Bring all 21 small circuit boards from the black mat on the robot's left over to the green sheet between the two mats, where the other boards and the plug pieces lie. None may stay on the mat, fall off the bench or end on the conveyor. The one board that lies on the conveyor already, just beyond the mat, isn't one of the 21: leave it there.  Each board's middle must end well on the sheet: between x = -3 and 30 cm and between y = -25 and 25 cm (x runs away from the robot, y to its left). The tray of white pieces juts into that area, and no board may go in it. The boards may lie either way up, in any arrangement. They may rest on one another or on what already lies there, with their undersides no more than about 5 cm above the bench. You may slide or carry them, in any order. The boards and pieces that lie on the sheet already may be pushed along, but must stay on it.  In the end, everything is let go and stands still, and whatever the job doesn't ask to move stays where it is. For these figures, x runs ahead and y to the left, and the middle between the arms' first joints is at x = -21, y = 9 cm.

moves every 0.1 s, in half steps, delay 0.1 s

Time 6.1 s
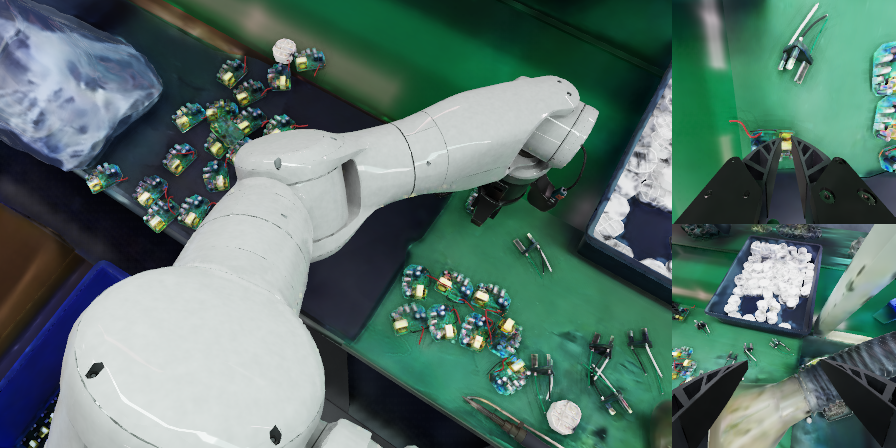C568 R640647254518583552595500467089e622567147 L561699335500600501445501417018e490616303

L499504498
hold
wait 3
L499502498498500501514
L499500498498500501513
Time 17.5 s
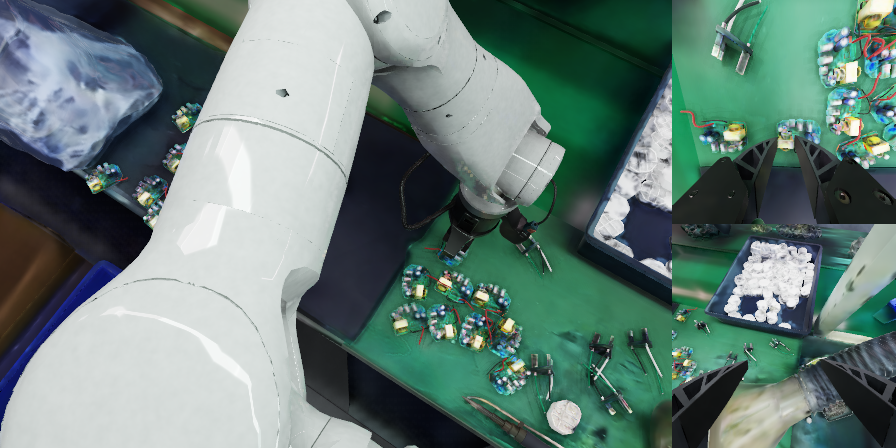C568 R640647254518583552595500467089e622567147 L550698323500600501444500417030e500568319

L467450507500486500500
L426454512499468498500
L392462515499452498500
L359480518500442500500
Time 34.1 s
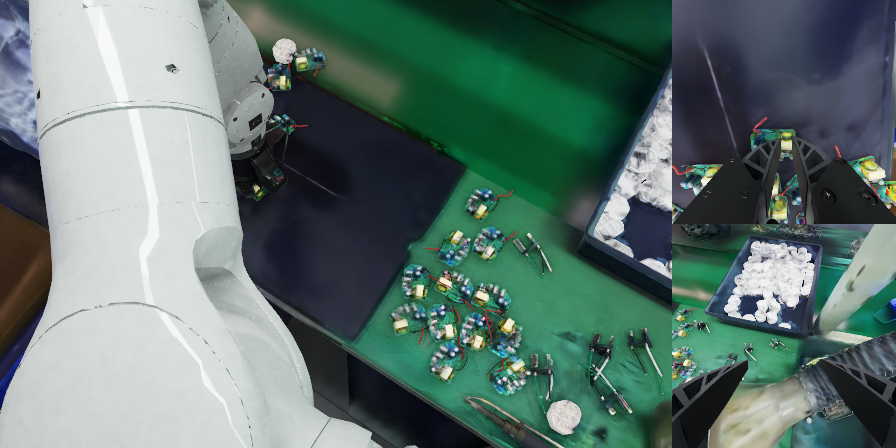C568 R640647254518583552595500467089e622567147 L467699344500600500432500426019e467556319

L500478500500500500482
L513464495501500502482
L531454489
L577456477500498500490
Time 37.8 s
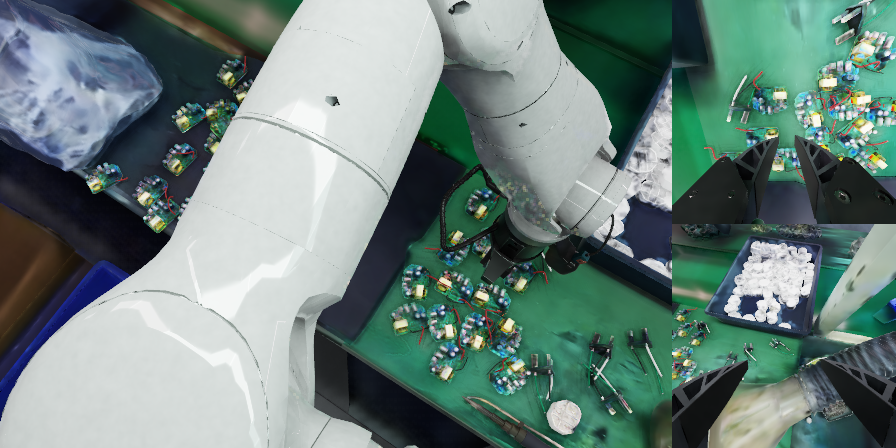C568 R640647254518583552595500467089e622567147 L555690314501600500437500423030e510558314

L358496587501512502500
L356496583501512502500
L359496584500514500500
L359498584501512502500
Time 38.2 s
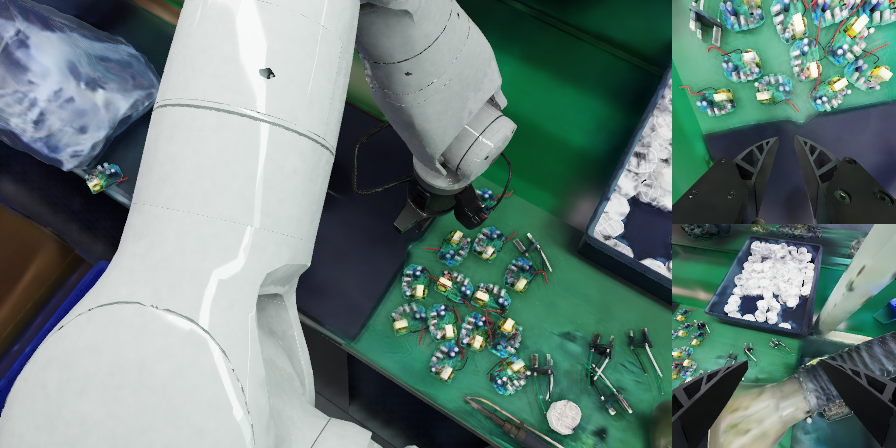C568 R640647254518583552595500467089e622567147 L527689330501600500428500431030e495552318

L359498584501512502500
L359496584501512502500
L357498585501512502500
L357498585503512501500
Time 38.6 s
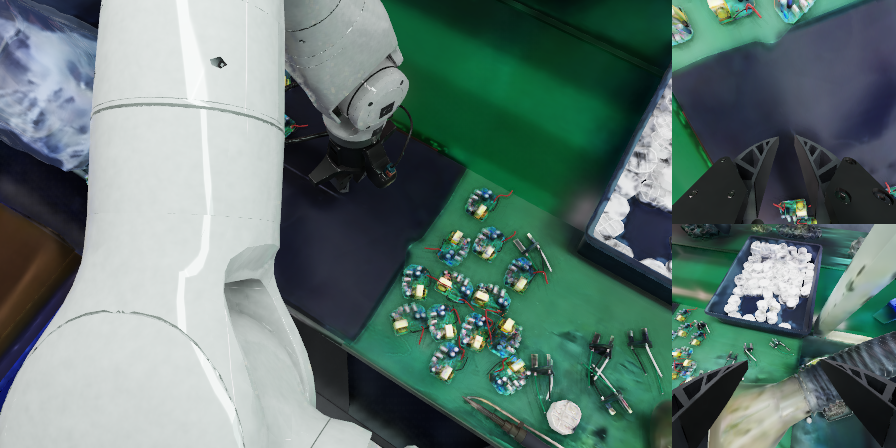C568 R640647254518583552595500467089e622567147 L499689346500600499420500440030e481551319

L357500585503512501500e432520502
L358500582501512502500
L357502581501512502500
L356504579501512502500
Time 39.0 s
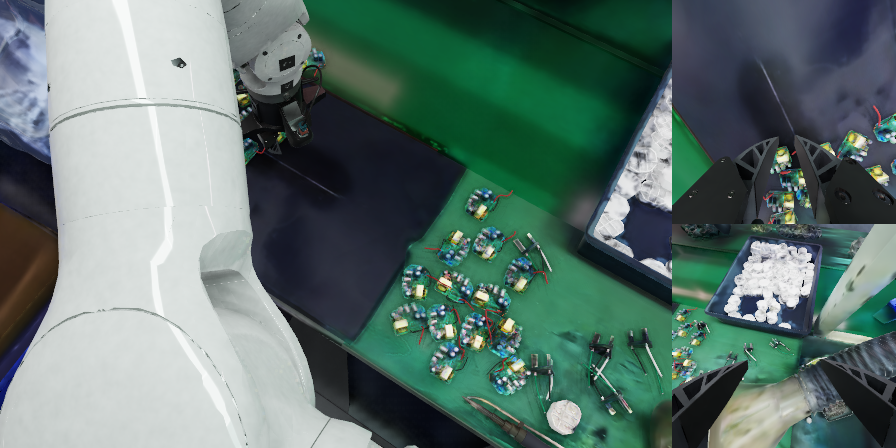C568 R640647254518583552595500467089e622567147 L473689363501600500414500449030e470556320

L378506564501510502500
L398506551501508502500
L440506527
L467506511
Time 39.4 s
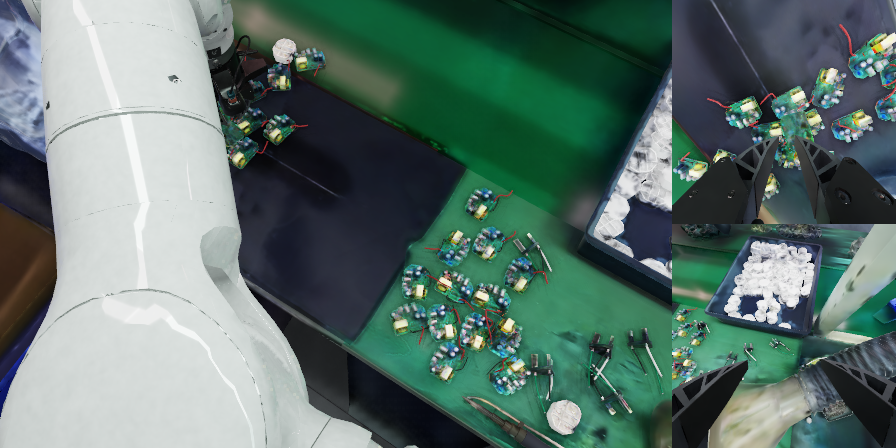C568 R640647254518583552595500467089e622567147 L453689374500600500411500455030e465565320

L493504499
hold
hold
hold
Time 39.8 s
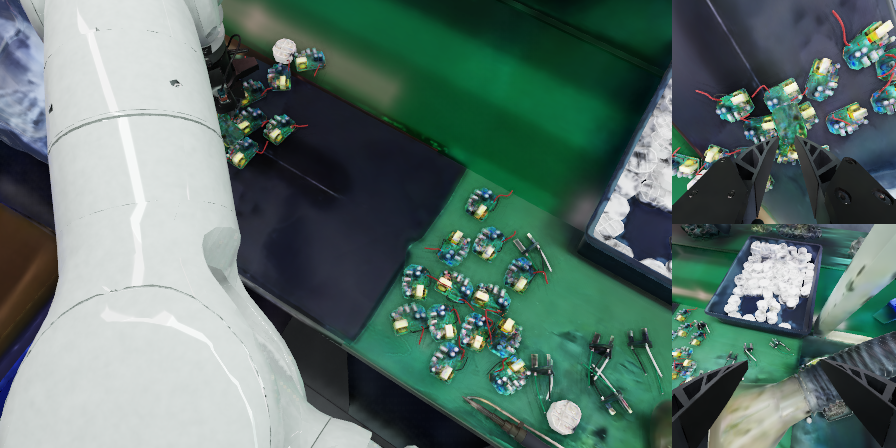C568 R640647254518583552595500467089e622567147 L452689374500600500411500455030e465566320

L499500498500492500526
L500500496500486500526
L505502488500468500515
L506502483500450500500
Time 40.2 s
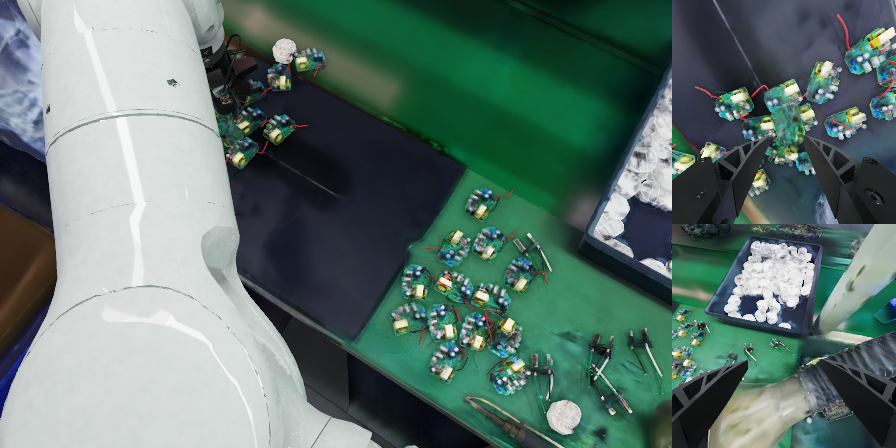C568 R640647254518583552595500467089e622567147 L452690373499600500417500444055e464566320

L507508484500462500500
L507516492501478497500
L504522495499490498500
L495526496
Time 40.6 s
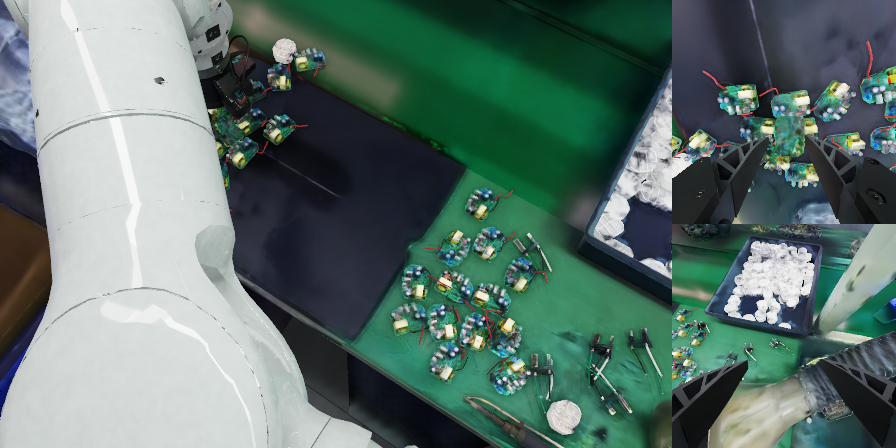C568 R640647254518583552595500467089e622567147 L453693371500600500430500428055e463567319

L497522499
L502516499
L502508499
hold
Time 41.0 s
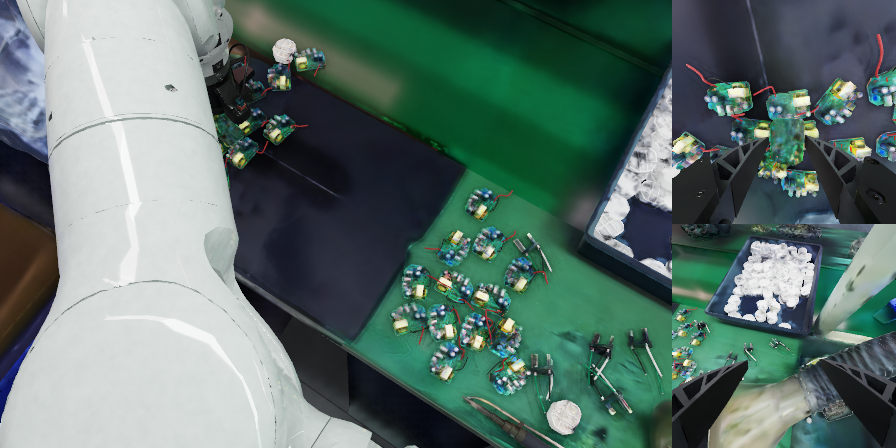C568 R640647254518583552595500467089e622567147 L453696371500600500430500428055e463569319

hold
hold
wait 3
L503500501500500500460
L503498501500500500460
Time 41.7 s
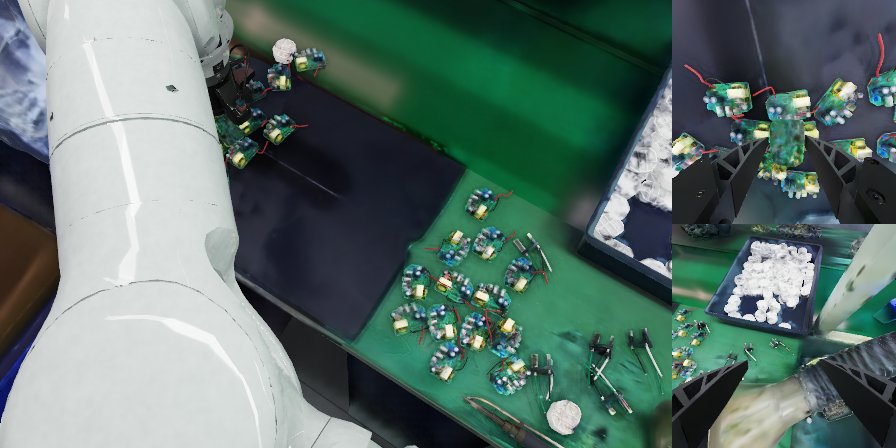C568 R640647254518583552595500467089e622567147 L453696371500600500430500428043e464569319

L500486500500500500460
L500476500501500502461
L508458491502498499461
L519446478501496497461
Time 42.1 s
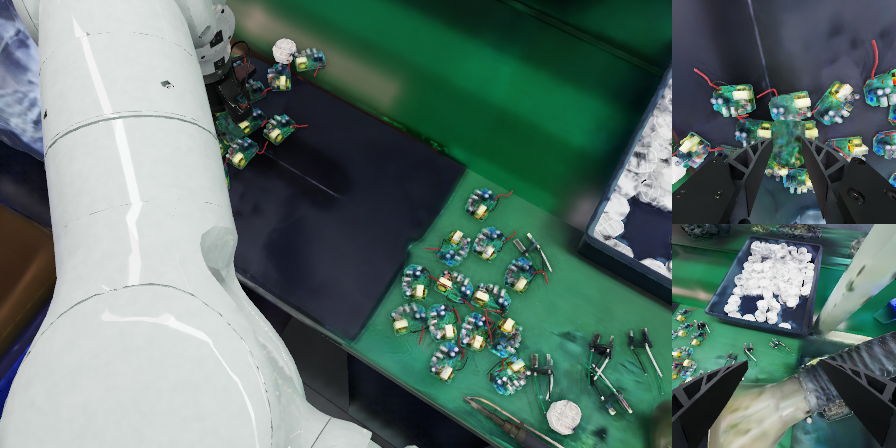C568 R640647254518583552595500467089e622567147 L454692370500600500430500429040e463564319

L552450450501494497490
L580458427500494496490
L604474407498496492490
L606486403498496492490
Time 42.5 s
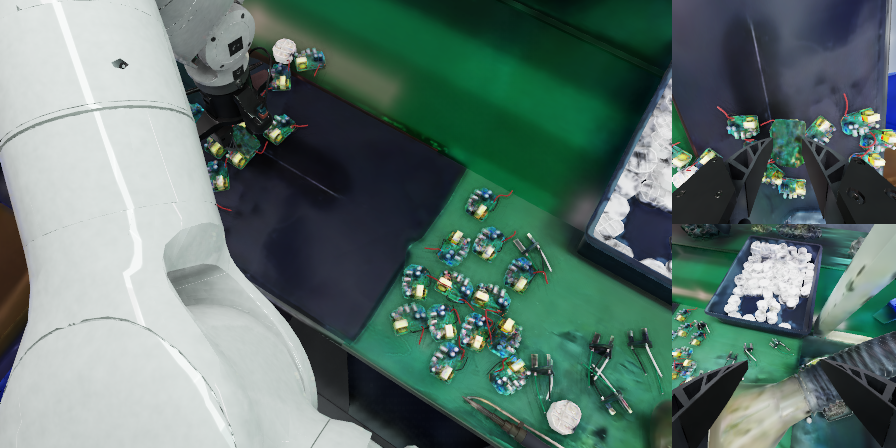C568 R640647254518583552595500467089e622567147 L470685353503600500434501425040e462549316

L607494393496496493490
L607496393499494494490
L610496394499494494490
L608496391496496493490
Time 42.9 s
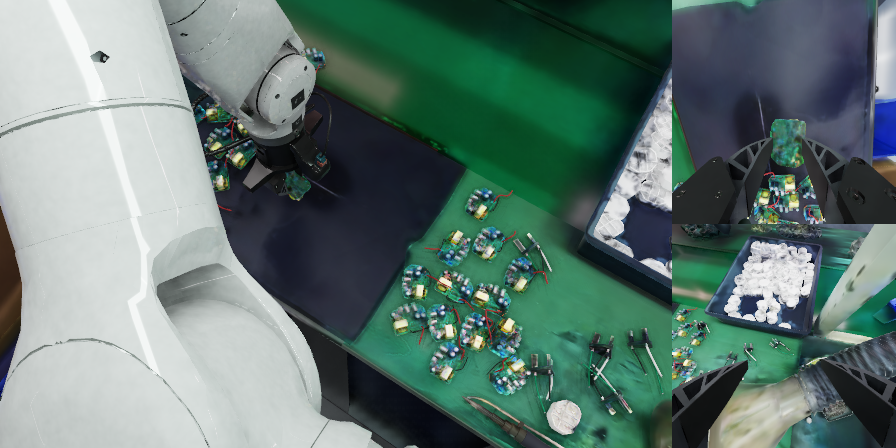C568 R640647254518583552595500467089e622567147 L488684335506600499438503422040e464544315

L608498391496496493490
L605500390497496495490
L604500386496496493490
L603500385494496494490
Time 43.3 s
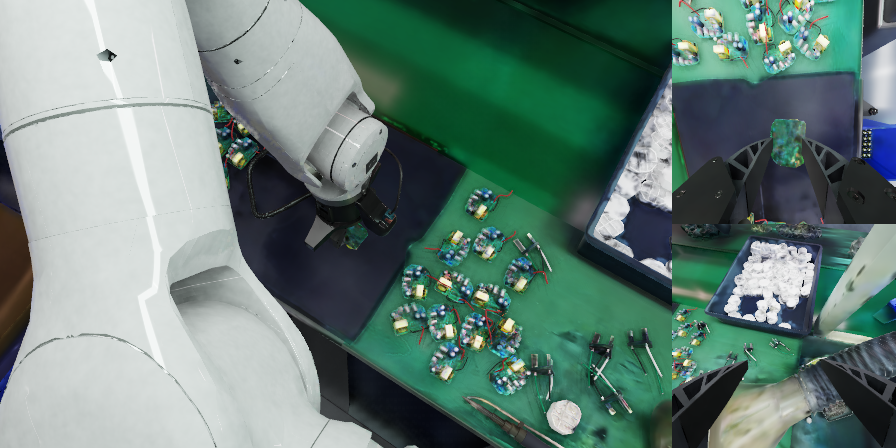C568 R640647254518583552595500467089e622567147 L510684315511599499442506419040e471546317

L599508387495496496490
L598516389497496495490
L572526409495498496490e548566516
L548534431
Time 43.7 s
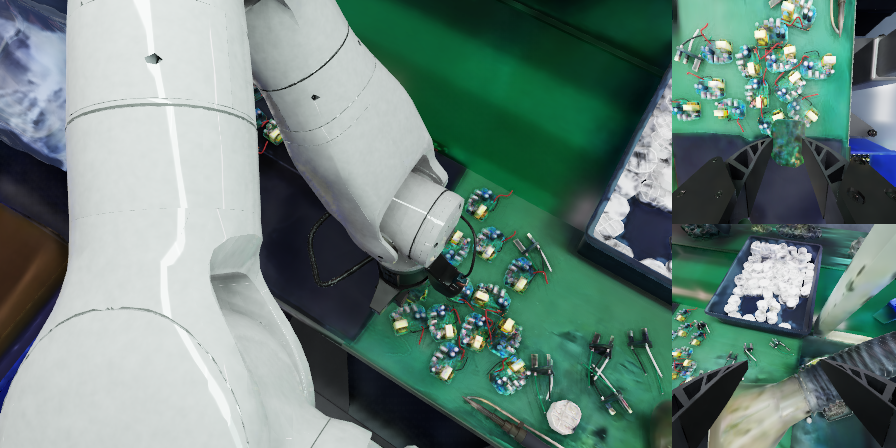C568 R640647254518583552595500467089e622567147 L531687294515599498445507417040e480556320

L522538465
L506538483
L497528495
L499520498
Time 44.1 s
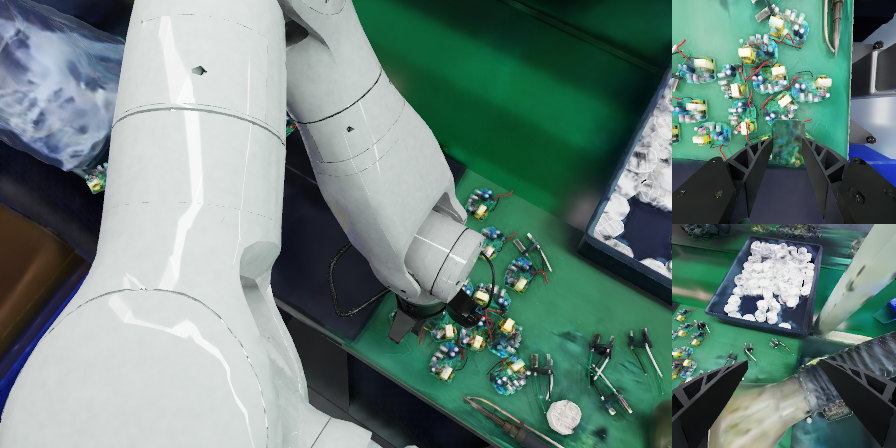C568 R640647254518583552595500467089e622567147 L532693291514599497445506417040e485563321

L502510499
hold
hold
hold
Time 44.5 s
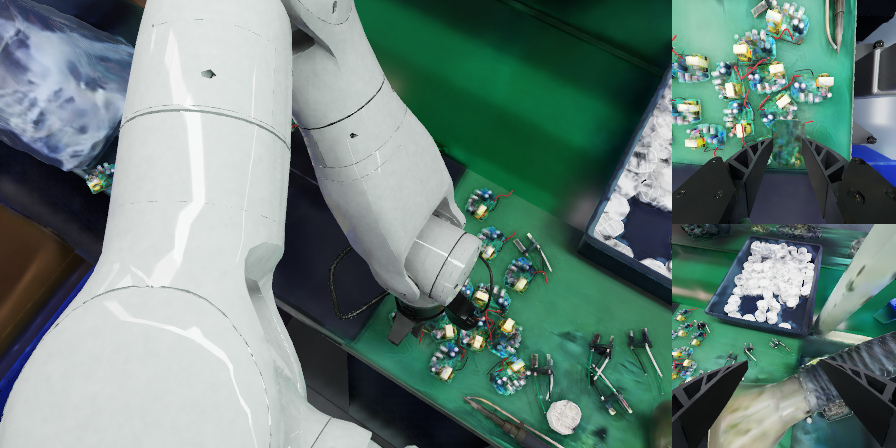C568 R640647254518583552595500467089e622567147 L532694291514599497445506417040e486564321

hold
L500500500500498500516
L500498500500498500516
L498494501500500500515
L498488501
L483480507
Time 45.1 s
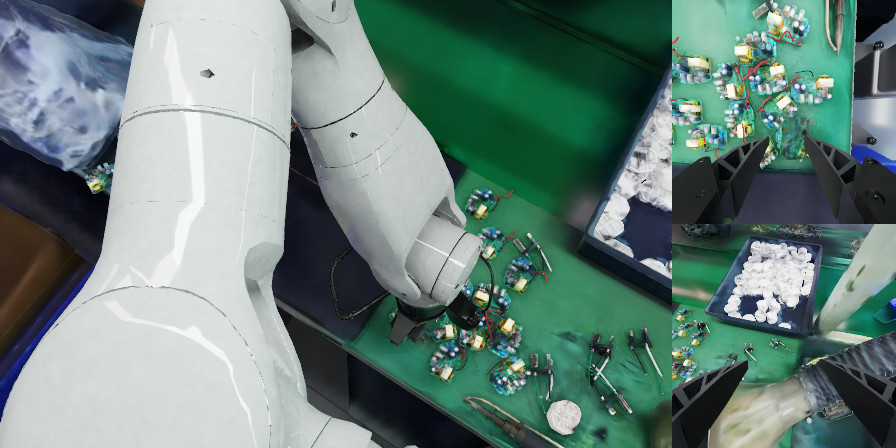C568 R640647254518583552595500467089e622567147 L533693291515599497445506417055e484563321

L468474513499498503500
L429476533500494504500
L401478549502492503500
L376488556501490506500
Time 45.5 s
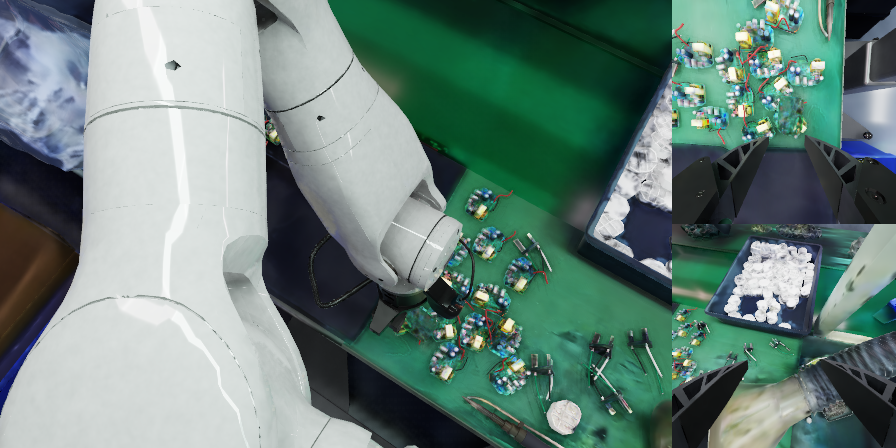C568 R640647254518583552595500467089e622567147 L520689296512599497446505416055e475556320

L371494561501490506500
L366496564501488506500
L366496564503488505500
L367496566503490505500
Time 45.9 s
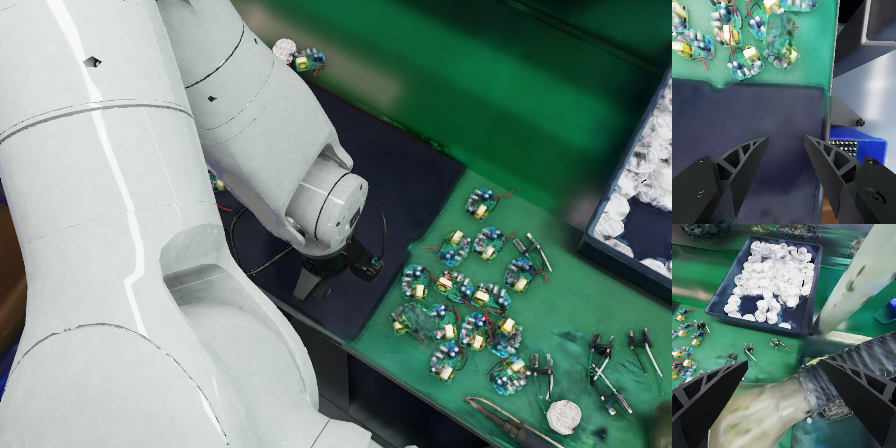C568 R640647254518583552595500467089e622567147 L493688307508600498451502413055e460548315

L367498566503490505500
L365498567504490507500
L363500563502490508500
L365504562502490508500
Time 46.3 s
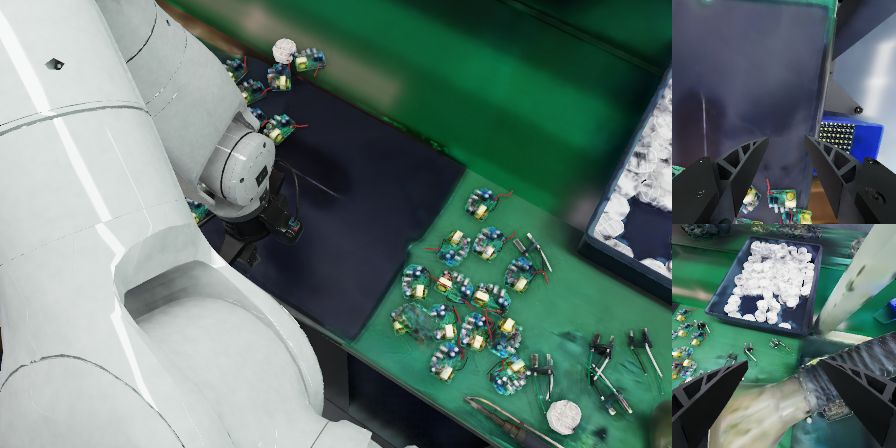C568 R640647254518583552595500467089e622567147 L467688319505600499456501410055e453544311

L364506561502490508500
L385510549501492506500
L407512539501494506500
L445512517
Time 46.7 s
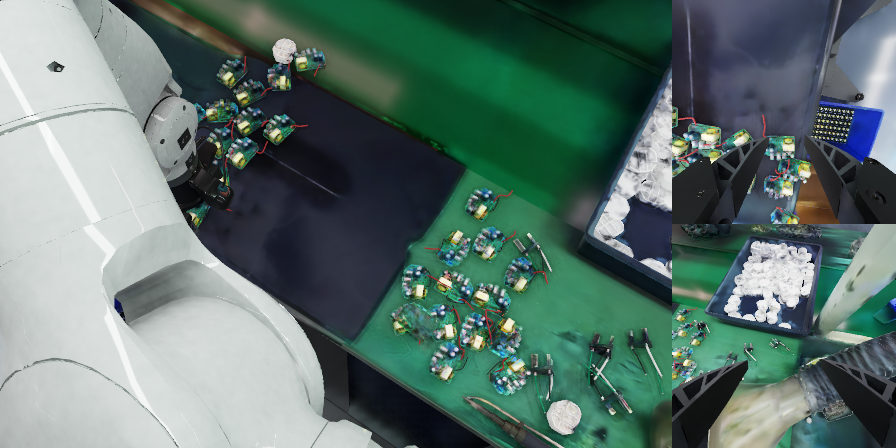C568 R640647254518583552595500467089e622567147 L444690330501600500460501408055e449546310

L474508503
L494506497
L497502499
L501502497
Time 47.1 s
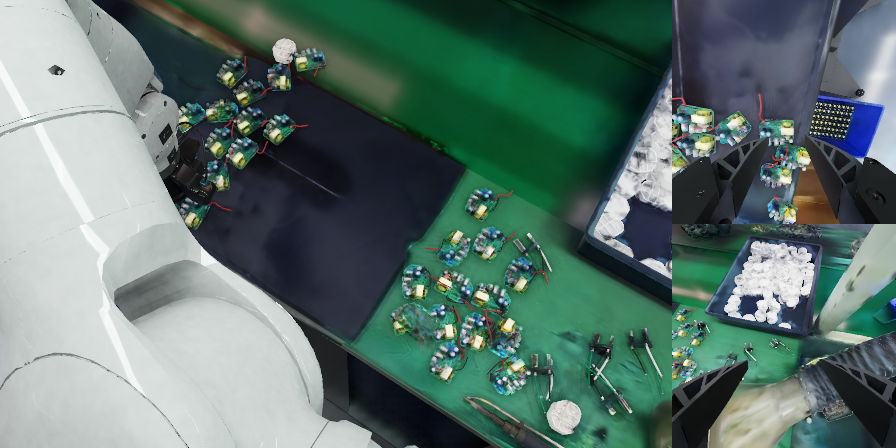C568 R640647254518583552595500467089e622567147 L441691331500600500461500408055e448548310

hold
hold
L501506497499498498475
L501510497500498500475
L499522498500500500485
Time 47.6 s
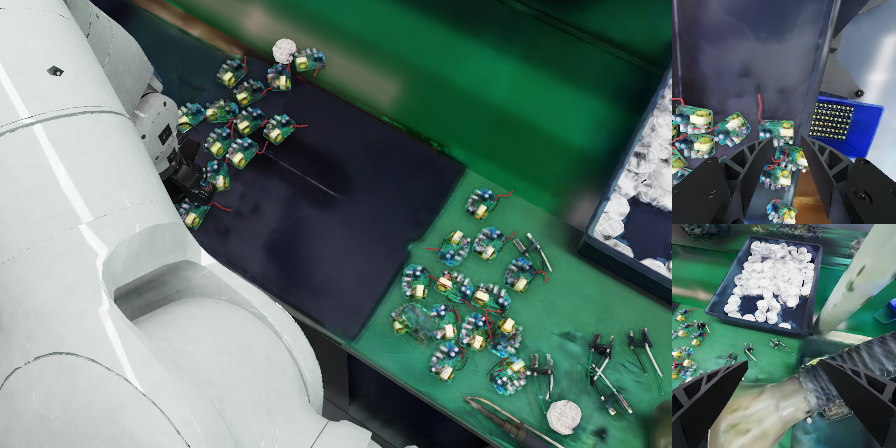C568 R640647254518583552595500467089e622567147 L441692331500600500461500408033e447549310

L502532499
L499534498
L498532497
L495522496
